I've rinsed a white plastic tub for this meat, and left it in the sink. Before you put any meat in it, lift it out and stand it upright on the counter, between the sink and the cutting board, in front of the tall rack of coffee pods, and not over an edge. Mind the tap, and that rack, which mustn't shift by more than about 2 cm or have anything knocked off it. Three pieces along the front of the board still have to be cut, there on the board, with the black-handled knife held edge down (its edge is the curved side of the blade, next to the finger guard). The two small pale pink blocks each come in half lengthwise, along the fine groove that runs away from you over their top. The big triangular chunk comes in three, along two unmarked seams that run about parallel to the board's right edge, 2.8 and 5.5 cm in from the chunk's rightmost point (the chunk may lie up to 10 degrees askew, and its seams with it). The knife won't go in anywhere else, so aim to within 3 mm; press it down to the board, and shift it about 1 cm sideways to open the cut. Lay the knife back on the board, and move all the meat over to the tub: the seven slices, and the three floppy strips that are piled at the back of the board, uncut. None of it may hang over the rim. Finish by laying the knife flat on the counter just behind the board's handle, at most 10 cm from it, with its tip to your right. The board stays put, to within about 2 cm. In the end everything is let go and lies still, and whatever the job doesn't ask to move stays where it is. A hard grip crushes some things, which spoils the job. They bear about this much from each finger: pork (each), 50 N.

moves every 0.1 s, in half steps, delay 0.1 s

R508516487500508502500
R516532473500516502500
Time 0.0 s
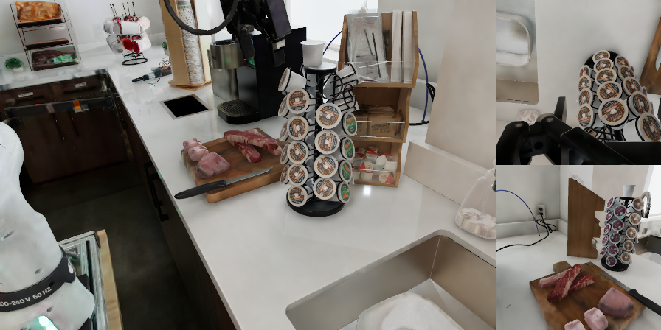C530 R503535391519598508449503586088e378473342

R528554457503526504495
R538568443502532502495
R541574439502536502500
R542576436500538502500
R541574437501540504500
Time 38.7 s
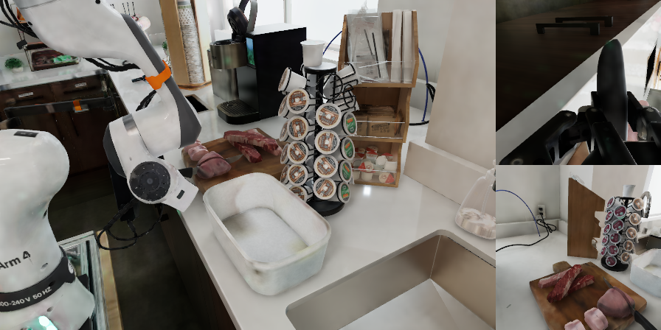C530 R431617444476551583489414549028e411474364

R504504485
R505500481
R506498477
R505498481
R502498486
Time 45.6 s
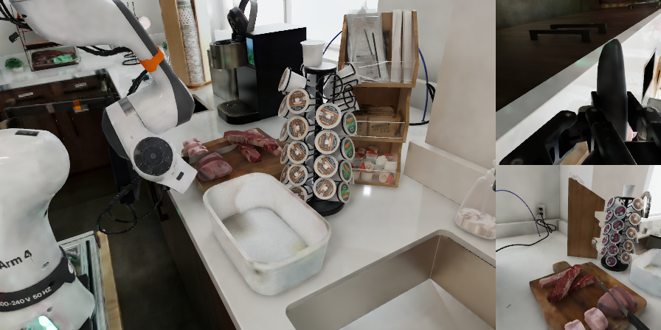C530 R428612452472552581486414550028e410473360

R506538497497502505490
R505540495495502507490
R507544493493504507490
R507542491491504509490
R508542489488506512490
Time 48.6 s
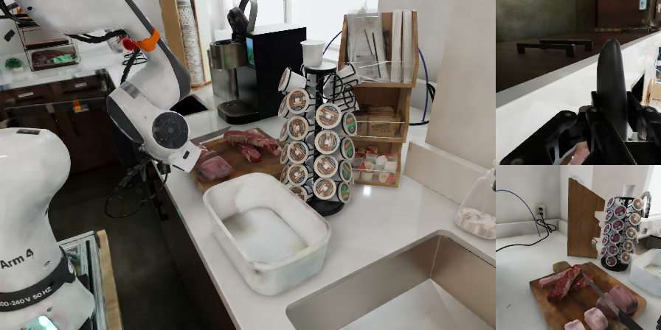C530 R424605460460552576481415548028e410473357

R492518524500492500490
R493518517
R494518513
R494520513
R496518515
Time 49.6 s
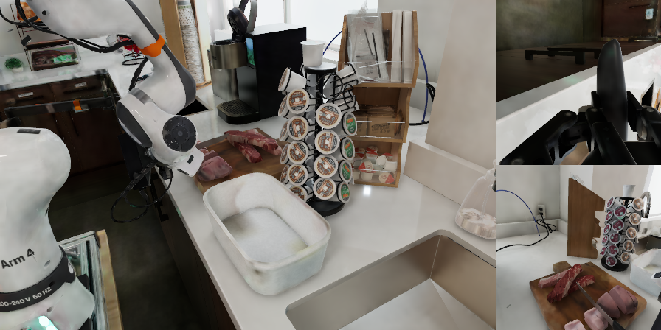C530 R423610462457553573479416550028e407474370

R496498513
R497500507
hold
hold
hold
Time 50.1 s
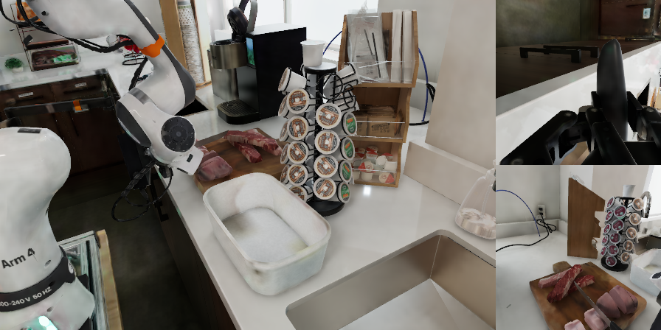C530 R422610463457553574478415548028e407474371

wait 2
R500498500500500502490
R500498500498498502490
R500498500496496503490
R502500498494496503490
R500500498494496503490
R499500496495496505490
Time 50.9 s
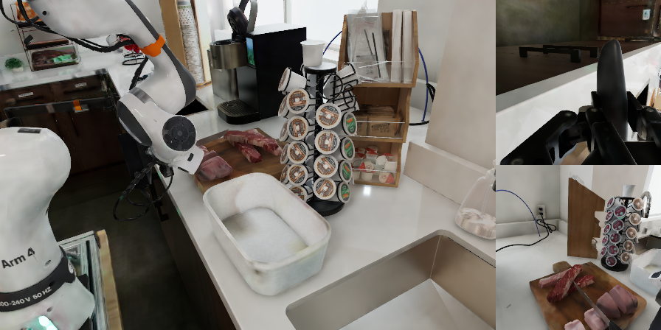C530 R423610464457553573477415548028e407474371

R497502496495498505490
R497502496495498505490
hold
hold
hold
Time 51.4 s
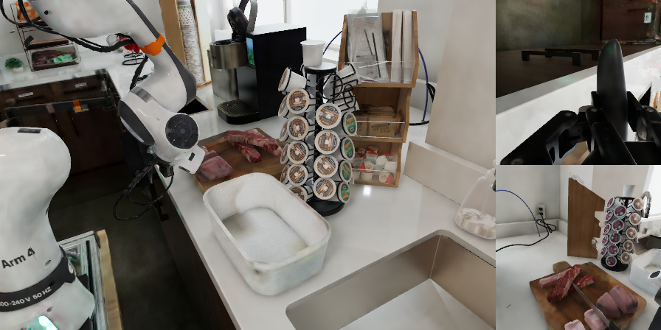C530 R422610463455553572478416549028e407474372

hold
hold
R502502498
R502506498
R502508498
R502510500
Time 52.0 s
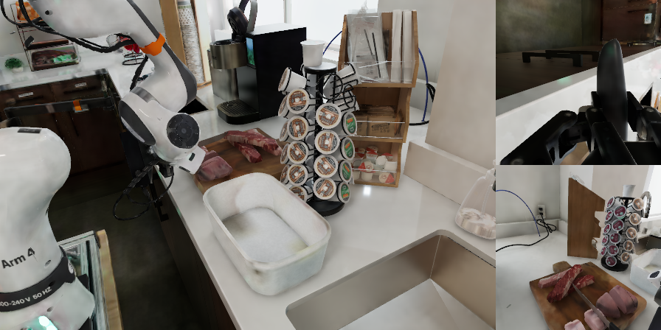C530 R422610463455553571479416550028e407475373

R502514500
R504516501
R504518501
R507518503
R507518505
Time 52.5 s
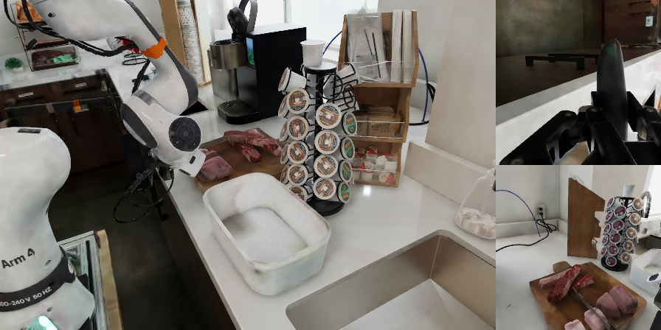C530 R421613463453554570479416550028e406475376

R507520505
R507524503503502495490
R505528503
R504528499500502498490
R500528498498502498490
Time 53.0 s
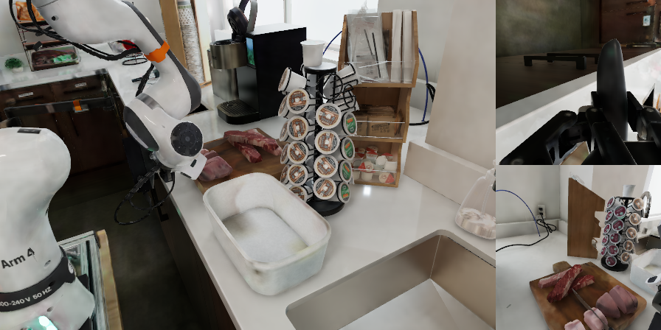C530 R422614463453552571480415549028e405477380

R500524498496502503490
R500518502497502505490
R503512506497504507490
R503512506495504509490
R503508506497502507490
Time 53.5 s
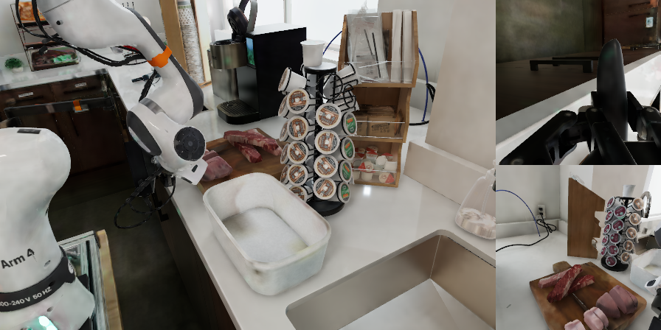C530 R421617462452553570483416551028e404478384

R503508504
R503510495
R504510489
R506510485
R507510481
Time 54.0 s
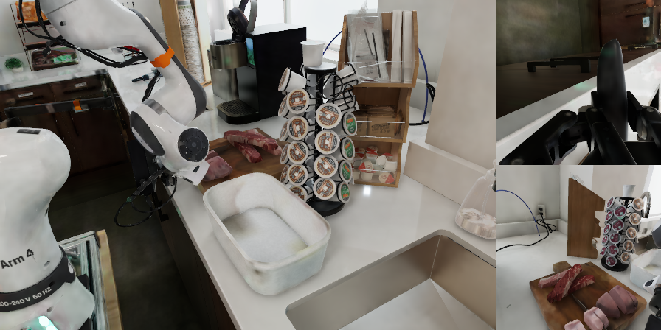C530 R422617463450551570485415551028e404479385

R507510483
R506510485
R502488488497502496490
R500466490499502494490
R499442492501502492490
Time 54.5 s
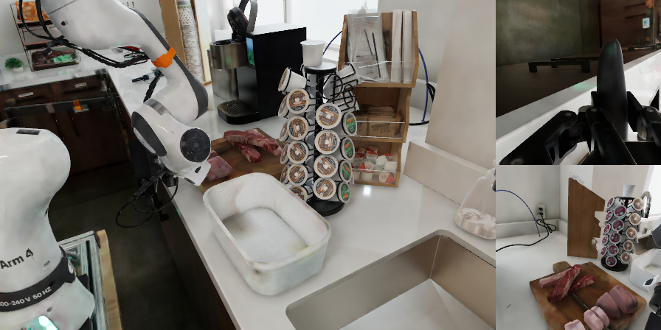C530 R423617461450553569484416552028e405478382

R493420497503504493490
R476424526507508495490
R462436551507510495490
R458460543506510497490
R455486550502510498490
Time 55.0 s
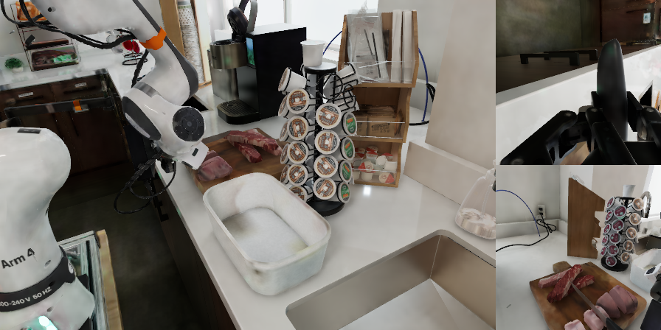C530 R422606467454553571482416551028e407474371

R461500549502510498490
R469508549499510496490
R477512548499510494490
R484514541499508492490
R490516536499508492490
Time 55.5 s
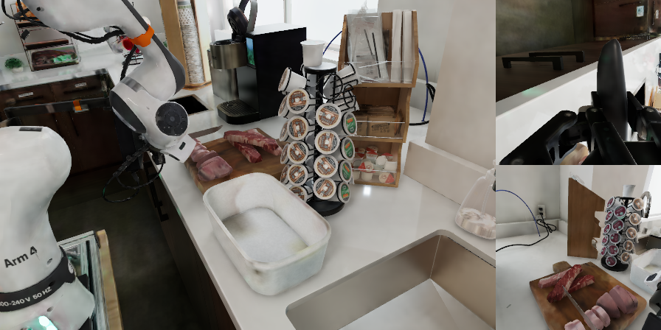C530 R416605475456551574486415551028e404474373

R494514525499506492490
R497516519499504492490
R498520514499504492490
R498522512499504492490
R496524513501504492490
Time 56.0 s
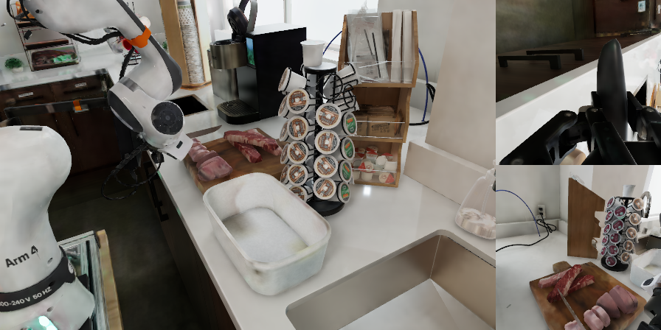C530 R415607479458552574486415552028e402475377

R494524513501504492490
R496520511501502494490
R495514507501500494490
R497508507503500493490
R497504505503502495490
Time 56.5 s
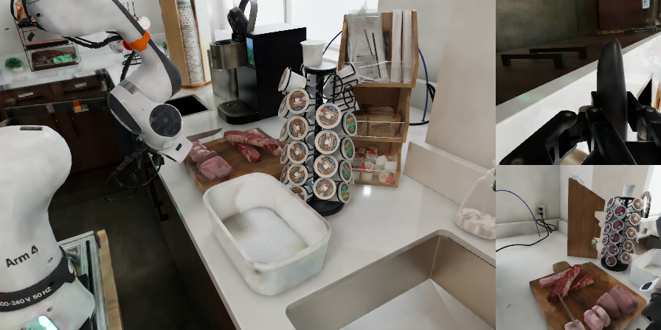C530 R415610480459554574486416553028e400476380

R497502505503502495490
R495502505503500495490
R494504501
R496504501
R500504498
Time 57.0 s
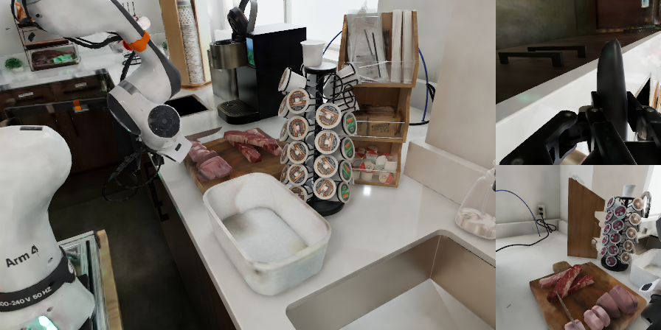C530 R414610481460553575485416551028e400476381

hold
hold
hold
hold
R502502498497504496490
R502502498497506492490
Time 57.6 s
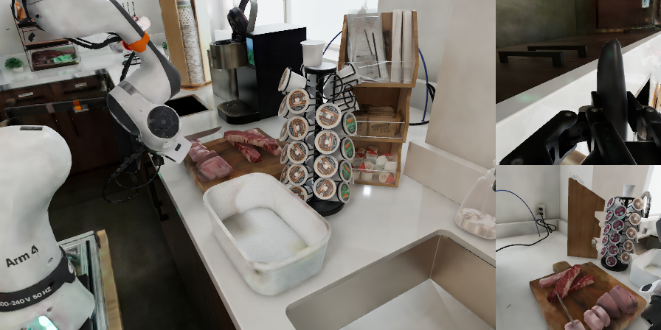C530 R414610481461553575484416551028e400477381

R500500498497504494490
hold
R500494498
R502492500
R500492500
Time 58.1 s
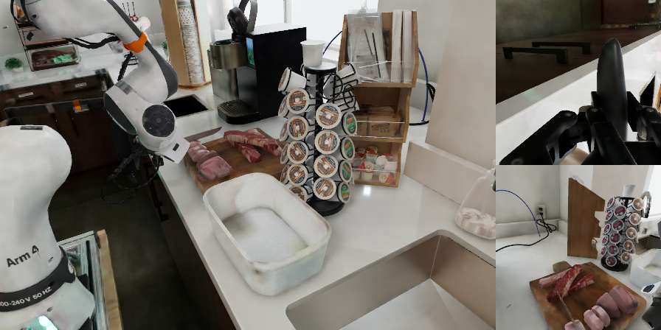C530 R414611481463555575482417553028e399476381

R500492500
R500490500
R500492500
R498494498
R498496498
hold
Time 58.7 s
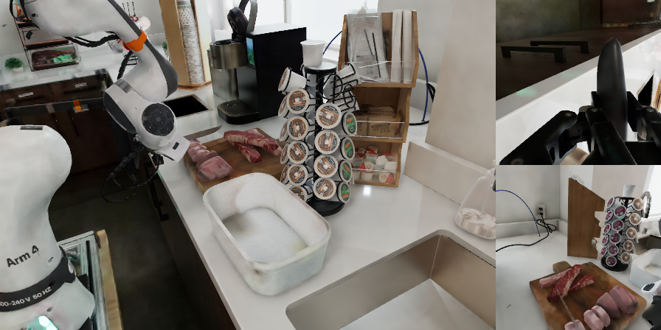C530 R414610481464555575483417552028e400476380

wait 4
R500504500
R502508500
R502510500
R502514500
R502518502
R502520502
R503524504
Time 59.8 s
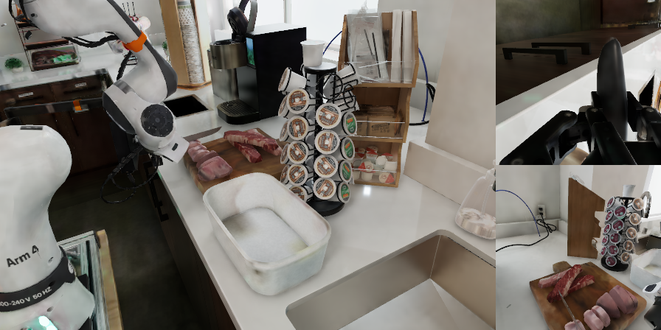C530 R414611480464555575483417553028e400476380

R503528504
R503532504
R503536504
R503540504
R505538505
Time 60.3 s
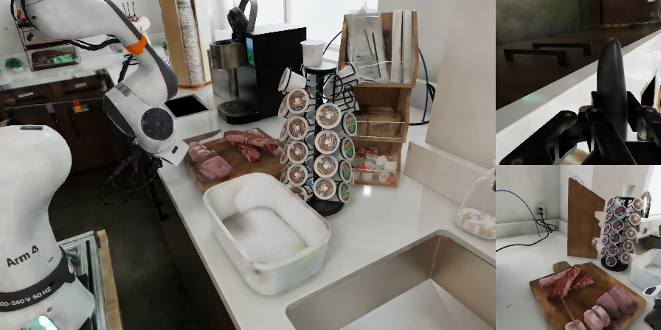C530 R413613480463555575484417553028e399477382

R505532507500500500490
R505528505498500502490
R505528505497500507490
R505530503495498509490
R505532503494498511490
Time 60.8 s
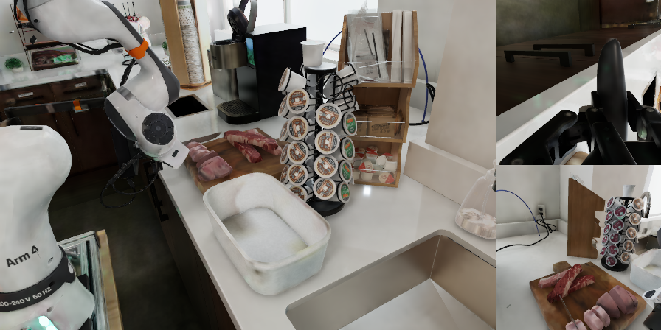C530 R413614480463553576485416552028e398478384

R504534501492498513490
R504534501492498511490
R504536501491498508490
R501534504491498506490
R498524512492498503490
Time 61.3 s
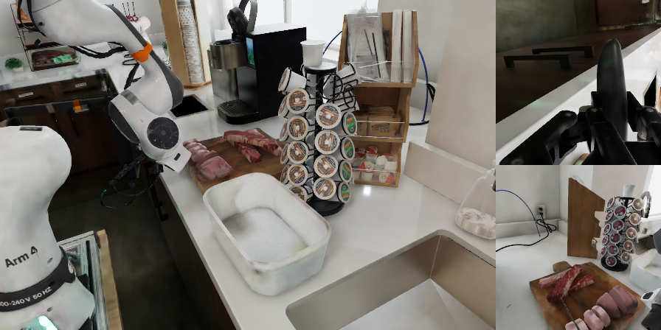C530 R414616479461553575489416553028e398479386

R499516520
R500512524
R501512520
R503514516
R504496510498498500490
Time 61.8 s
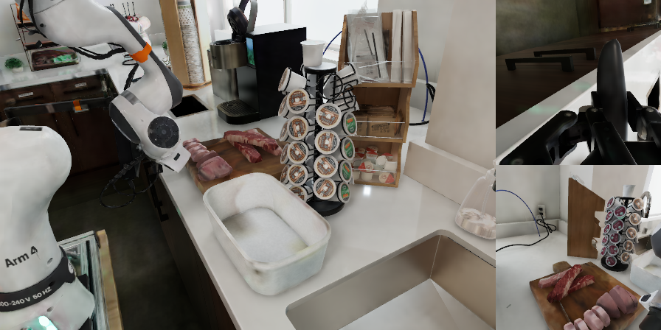C530 R413616481460553575490416554028e398479387

R505478507498498498490
R505460505499498496490
R504444501499498494490
R502432500501500496490
R499430496501500496490
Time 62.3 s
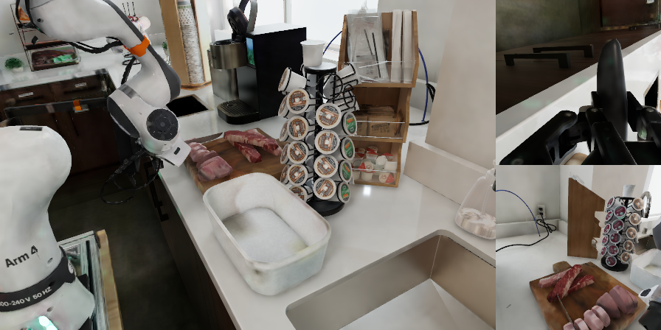C530 R414611482462555574486417554028e399477382

R497448492
R494468491
R494486491
R494500491
R497504494
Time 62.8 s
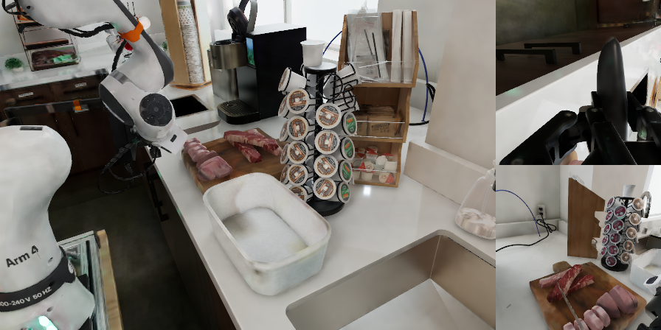C530 R414604481463554575485417553028e402474373

R498504498
hold
R501500504
R503500504
R503500504
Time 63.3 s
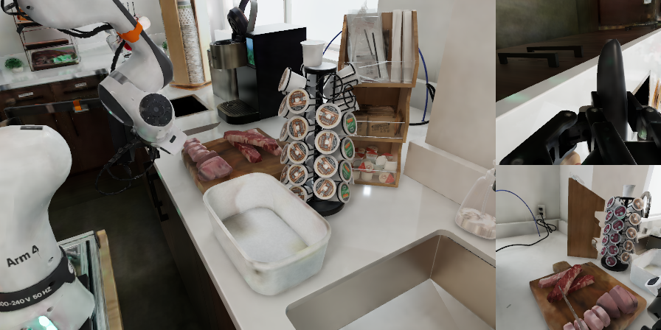C530 R413604480462555575486417554028e403474372

R503500504
R503500504
R503500504
R503500504
R518484487491498495490
R531468469480498491490
R552456457472498488490
R561442454470500489490
R554446459476500492490
R562462460476500492490
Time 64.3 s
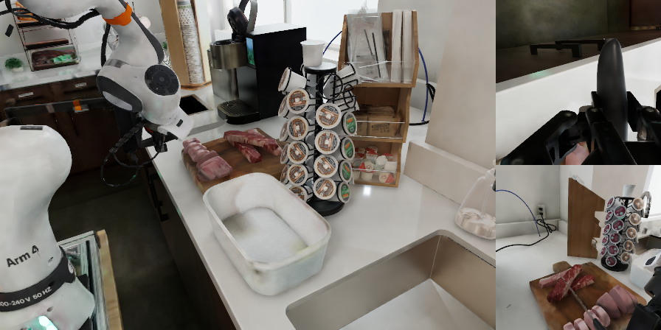C530 R423600475466571561477430568028e406473364

R568482457474500490490
R566498457472500490490
R571506460468498489490
R574508466466498489490
R568508471466498491490
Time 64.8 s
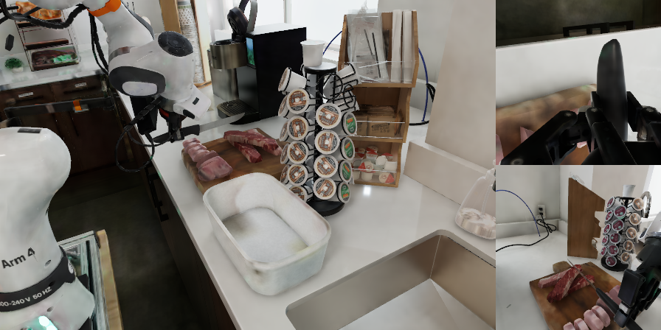C530 R437597468472582550472444578028e409472357

R573512472464498492490
R578518469460496492490
R572520470462496492490
R576522472460496492490
R580524469458496491490
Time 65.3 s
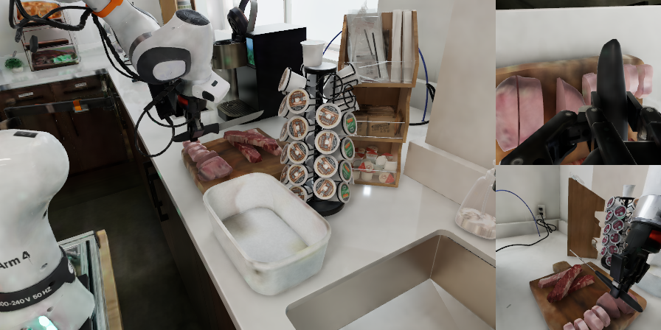C530 R452596464479592533467461586028e408473360

R574522470458496493490
R580522469458498491490
R584522466456498491490
R580522467458498491490
R584522466456496491490
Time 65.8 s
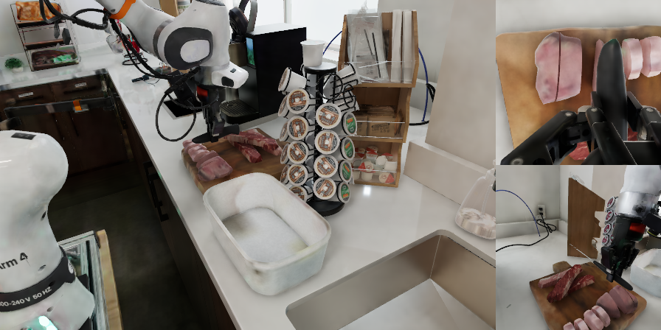C530 R469597458488599511463485592028e408475371

R588522466456496491490
R582522467458498493490
R584530466458498493490
R586538466458498493490
R586542466458498493490e526554599
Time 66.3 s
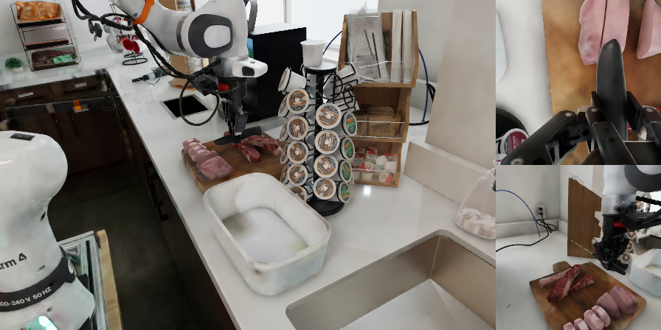C530 R485598454496600491462506592028e409479384

R572560470467498495490e529556591
R555572477476498500490
R535578480483500505490
R524572486487498506490
R515562492491496508490
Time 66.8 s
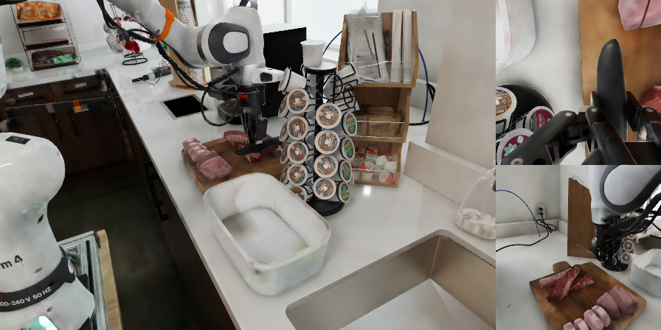C530 R496606450501598479463520591028e412485395

R508556497495496509490
R500550498497496509490
R496548499500496510490
R492546499500496510490
R491544497500496510490
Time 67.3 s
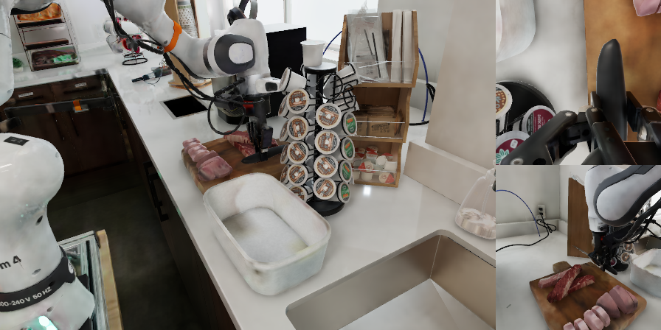C530 R499611449502597477464523590028e414489399

R491542497500496510490
R491542497500496510490
R489540496500496510490
R489536496500496510490
R487532496500496510490
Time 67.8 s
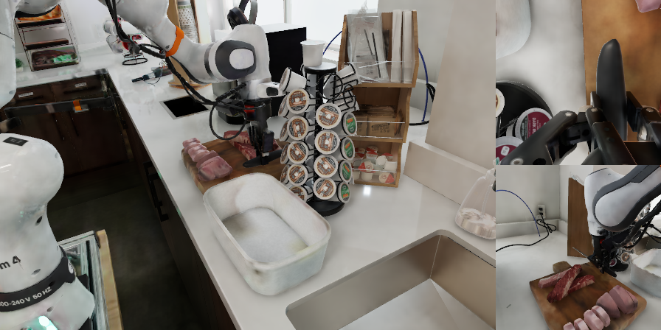C530 R500615449503597477463522590028e414490401

R487528496500496510490
R487526496500496510490
R487526496500496510490
R487526496500496510490
R489524494497498509490
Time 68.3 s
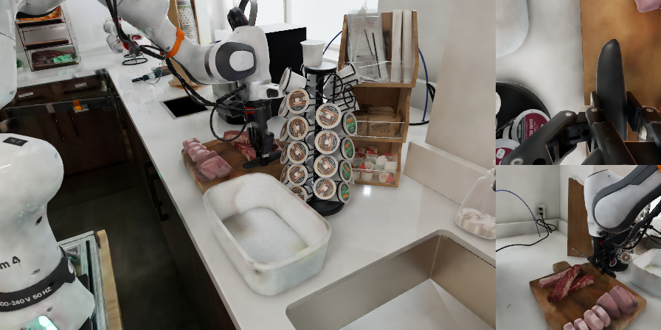C530 R499616450501597477462521590028e415491402

R493516495497498507490
R495508497
hold
R498494500
R498494500
